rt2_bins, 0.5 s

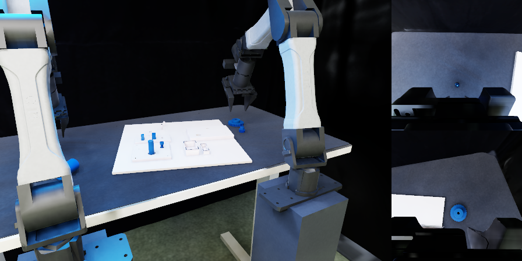R 427 -361 78, 50 -11 -86, -23 -97 -1, 57. L 475 264 63, 50 1 -87, 3 -100 0, 38. Camera -364 195 344, 85 -40 -35, -43 -90 -1

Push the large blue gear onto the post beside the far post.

0 128 128 128 128 129 128 57 128 128 128 128 128 128 125
